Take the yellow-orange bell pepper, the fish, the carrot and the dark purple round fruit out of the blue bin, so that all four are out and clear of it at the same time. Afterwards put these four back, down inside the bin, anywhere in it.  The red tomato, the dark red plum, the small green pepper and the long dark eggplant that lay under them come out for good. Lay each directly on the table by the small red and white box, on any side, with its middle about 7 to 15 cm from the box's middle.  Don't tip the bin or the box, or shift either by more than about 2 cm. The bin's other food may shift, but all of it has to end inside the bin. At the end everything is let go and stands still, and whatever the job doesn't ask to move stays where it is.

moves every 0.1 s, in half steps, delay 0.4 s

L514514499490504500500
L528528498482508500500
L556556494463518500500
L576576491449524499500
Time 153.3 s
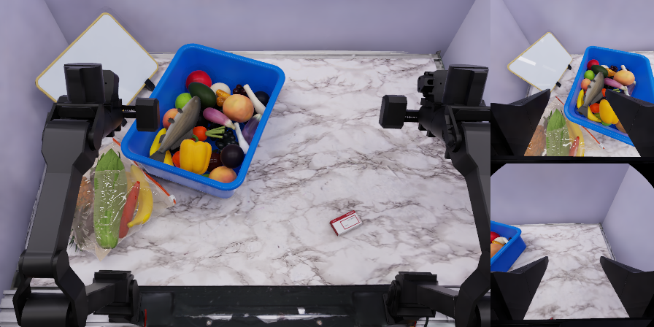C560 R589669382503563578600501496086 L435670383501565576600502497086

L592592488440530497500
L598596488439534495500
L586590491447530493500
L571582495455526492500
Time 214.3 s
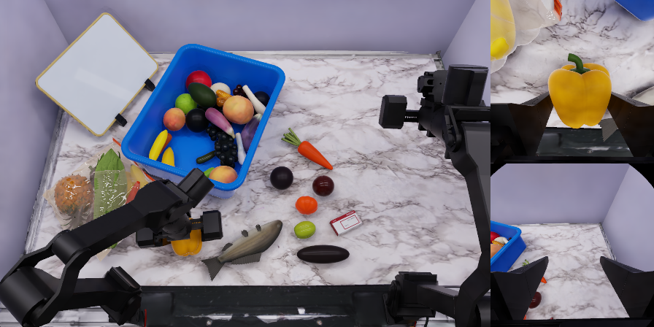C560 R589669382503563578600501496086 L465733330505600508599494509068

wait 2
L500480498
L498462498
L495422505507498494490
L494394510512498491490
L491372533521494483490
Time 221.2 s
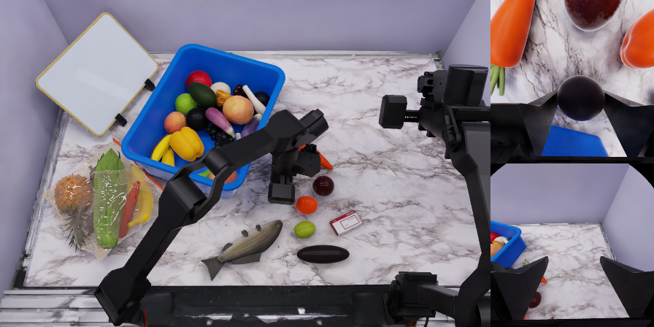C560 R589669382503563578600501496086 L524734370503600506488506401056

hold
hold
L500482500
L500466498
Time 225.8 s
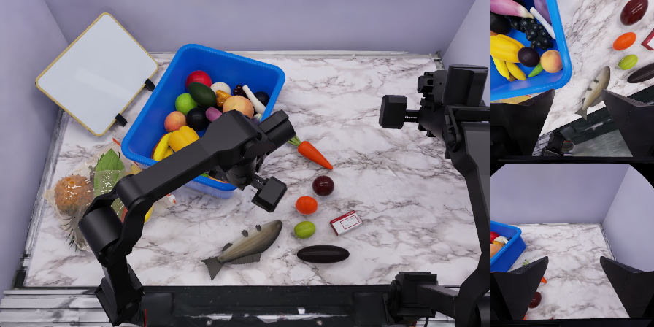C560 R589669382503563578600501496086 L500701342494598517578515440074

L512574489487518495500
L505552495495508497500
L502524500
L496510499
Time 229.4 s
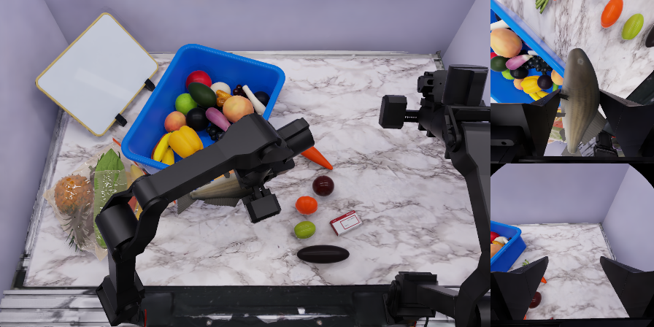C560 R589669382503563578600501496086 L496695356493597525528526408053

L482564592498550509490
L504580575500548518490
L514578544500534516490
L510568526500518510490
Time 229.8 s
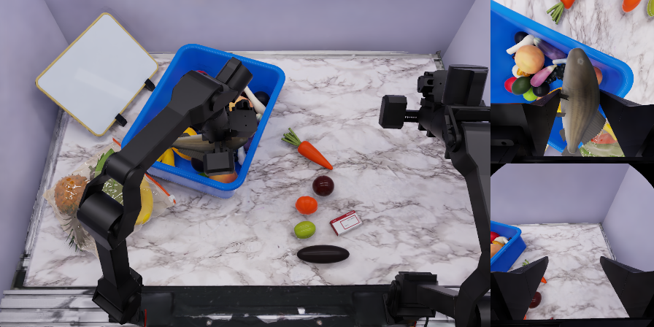C560 R589669382503563578600501496086 L484699379509597521499522402053

L505548511501506504490
L501536506
L498516502
hold
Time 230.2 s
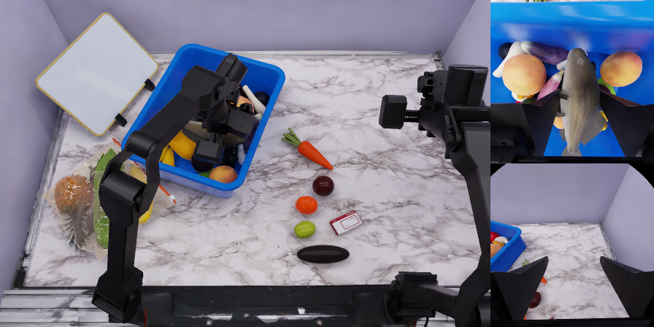C560 R589669382503563578600501496086 L486715389506598518474519405053

hold
hold
L500498500500500500520
L502498500500500500520
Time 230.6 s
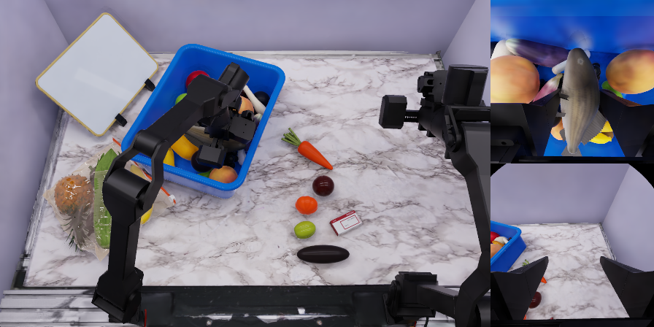C560 R589669382503563578600501496086 L486720390505598518473519406053

L499476496500500500519
L498454492
L528422490505504497500
L557400489509510494500
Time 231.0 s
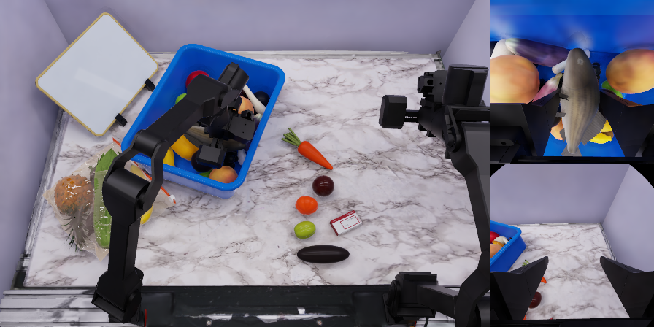C560 R589669382503563578600501496086 L486719390505598518473519406071

L598404490516516490500
L623420491522518487500
L641468491524512487485
L646504492524506488485
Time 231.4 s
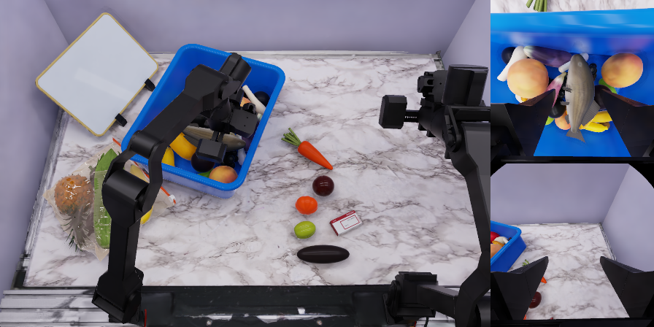C560 R589669382503563578600501496086 L491705388508597521470522407071

L633556499518516496491
L620586506513530501505
L585604514505548505500
L558608520501558506500
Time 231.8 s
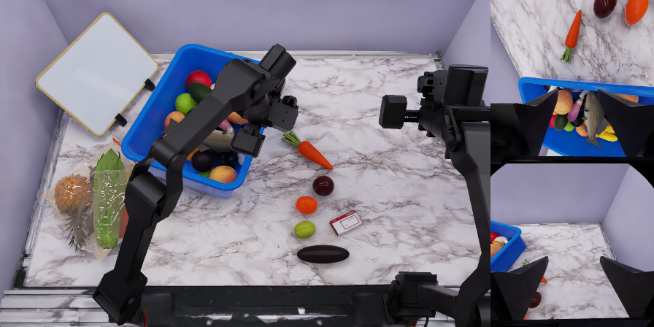C560 R589669382503563578600501496086 L518697387518592535465539415048

L533584519498540502500
L520558516500518500500
L510524506
L504506501
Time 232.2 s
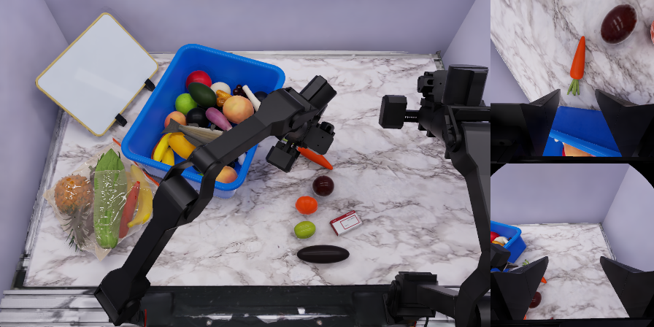C560 R589669382503563578600501496086 L536717388527591532441542431054

hold
hold
hold
hold
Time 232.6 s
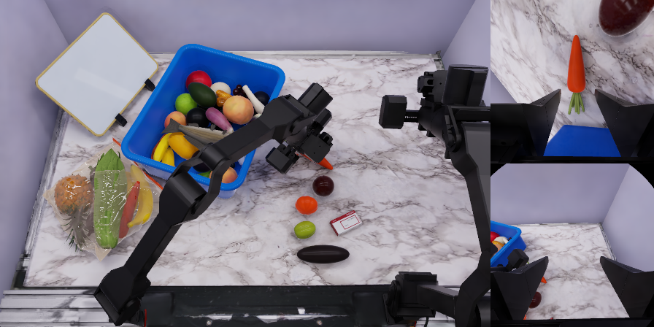C560 R589669382503563578600501496086 L538724390529591530436542435053

L506516507
L509532514
L510540516
L509536514
L509528512
L507526511
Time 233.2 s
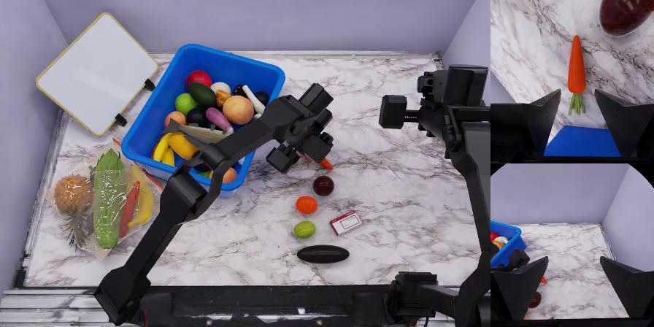C560 R589669382503563578600501496086 L539727391529591530436542435053

L506516507500498500460
L501506504500498500460
L500498502500498500461
L500500500500500500468
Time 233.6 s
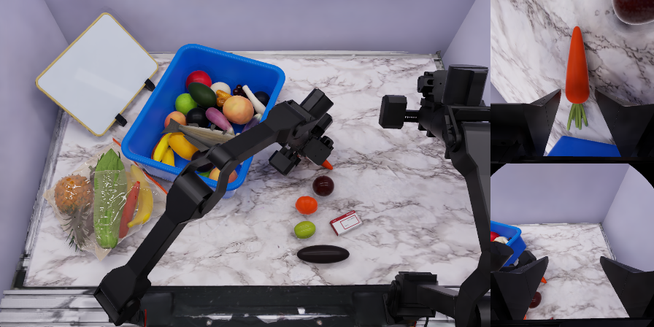C560 R589669382503563578600501496086 L541734394529591529436541435053

L500500500500500500468
L500502500500500500468
hold
hold
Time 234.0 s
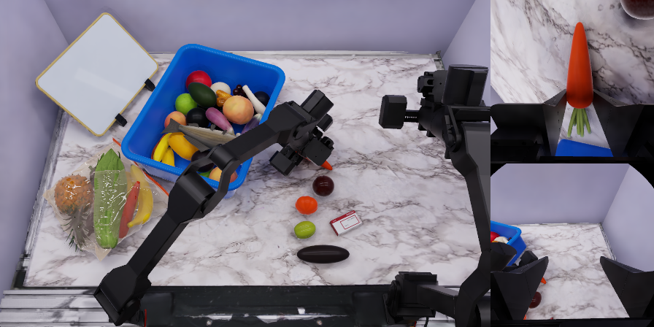C560 R589669382503563578600501496086 L541734394529591529436541435033

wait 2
L497482497
L494466493
L493430485508498500490
L489406480516498500490
L484384467530496504490
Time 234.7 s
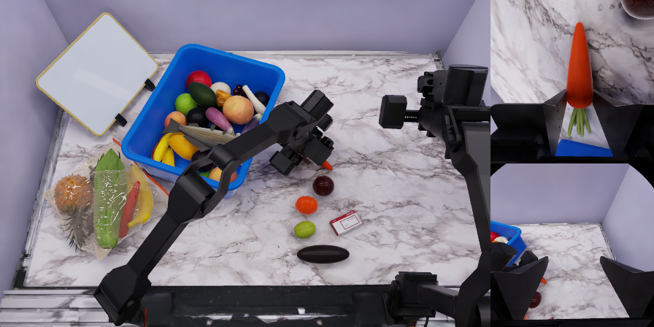C560 R589669382503563578600501496086 L541734394529591529436541435032

L477374460538494506490
L451392464528494506490
L428410471513494505490
L392442483489496507490
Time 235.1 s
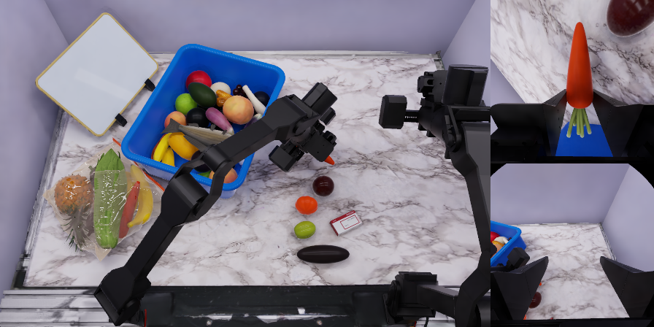C560 R589669382503563578600501496086 L539716390528588539436547439032

L372460487471500507490
L359482494461500507490
L357494493459500507490
L359508490461500509490
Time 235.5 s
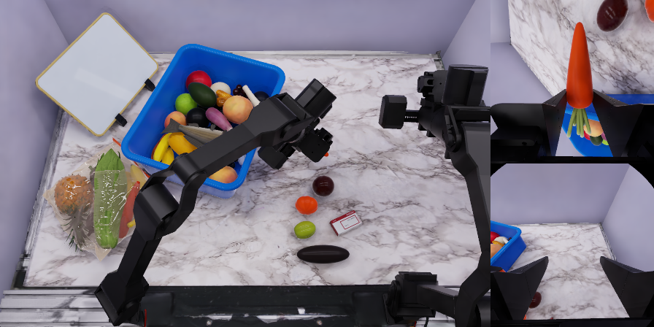C560 R589669382503563578600501496086 L526696384522583550436552443032

L360518488461500511490
L362536488465498516490
L366552487468496521490
L384572487471496525490
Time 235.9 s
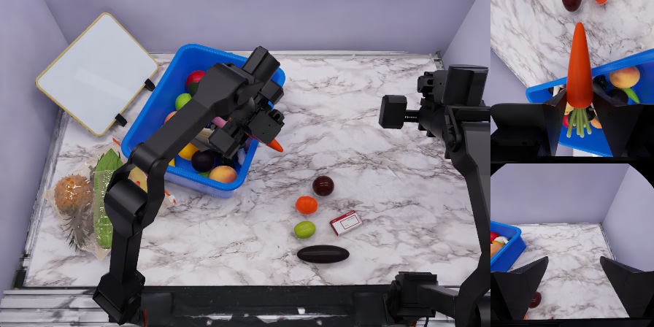C560 R589669382503563578600501496086 L497694383518595525435530430032

L397582490474496528490
L435576492482498520490
L464566496490500510490
L487548499
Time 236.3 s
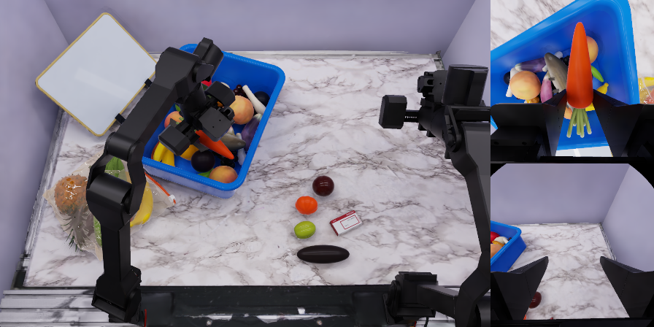C560 R589669382503563578600501496086 L470703380505600502435505424032

L496536499
L498518500
L500506500
hold
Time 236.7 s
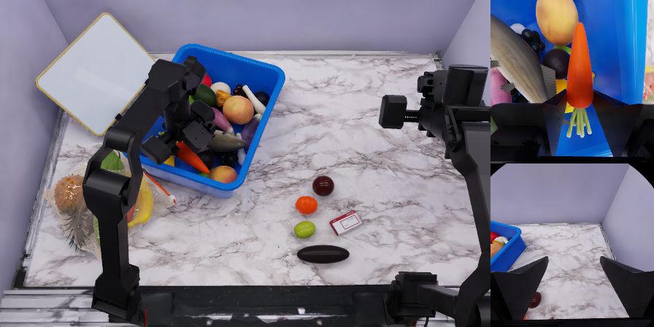C560 R589669382503563578600501496086 L461716379495600493435491424032

hold
hold
L500500500500500500520
L500498500500500500520
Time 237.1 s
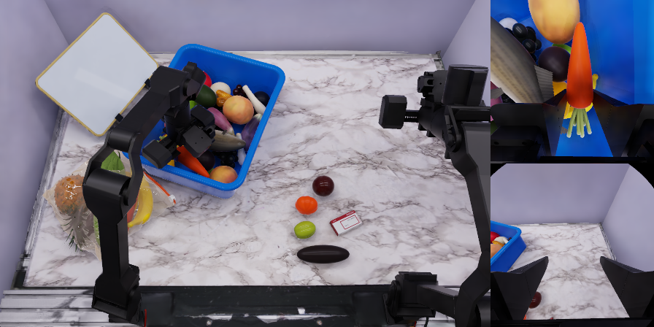C560 R589669382503563578600501496086 L461719379495600494435492424032

L500480500500500500519
L502464502
L509430514514500509500
L515402523527500519500
L521398530531500501500
L521404532528502477500
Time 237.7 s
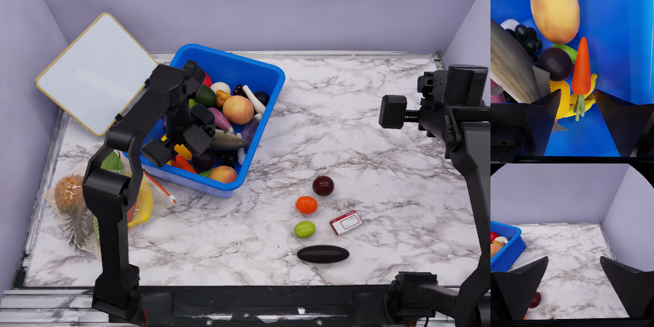C560 R589669382503563578600501496086 L461715380495600494435492424050

L518434527521502473500
L515454519516502478500
L508480507508502490500
L500492502
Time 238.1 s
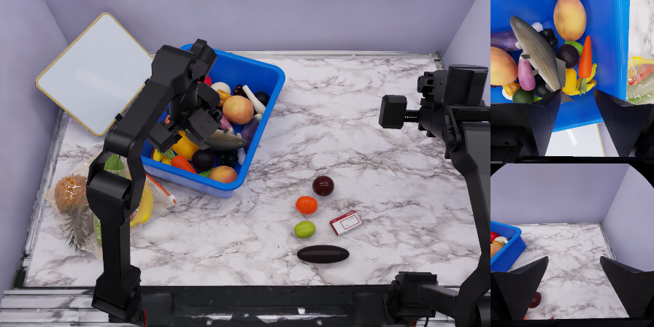C560 R589669382503563578600501496086 L465697385495599511435506424050

L502498500
hold
hold
hold
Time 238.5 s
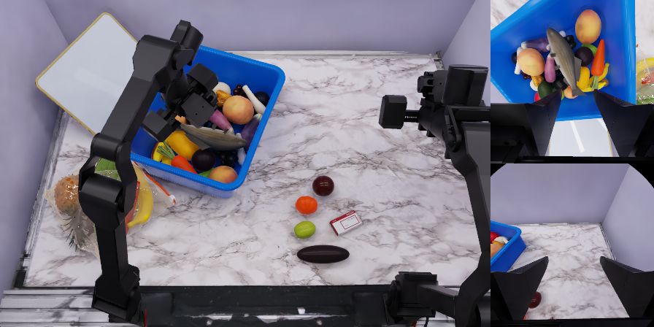C560 R589669382503563578600501496086 L467691387505598518435517426050

hold
hold
hold
hold
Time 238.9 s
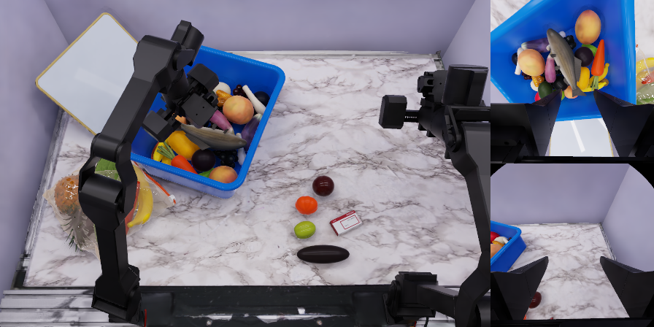C560 R589669382503563578600501496086 L467691387505598518435517426050

hold
hold
hold
hold
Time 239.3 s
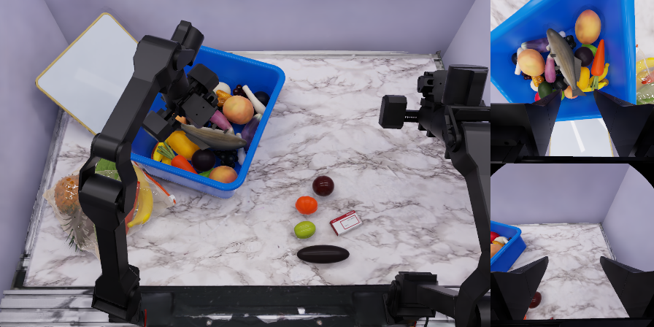C560 R589669382503563578600501496086 L467691387505598518435517426050

hold
hold
hold
hold
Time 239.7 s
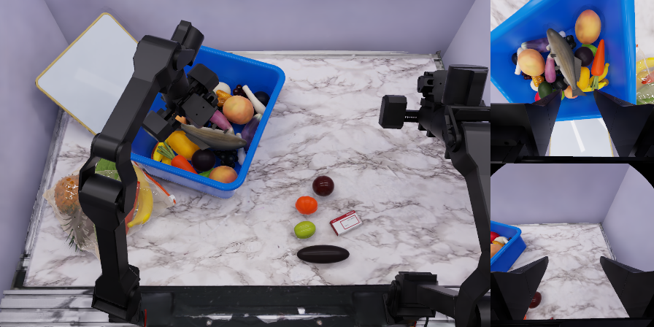C560 R589669382503563578600501496086 L467691387505598518435517426050

done
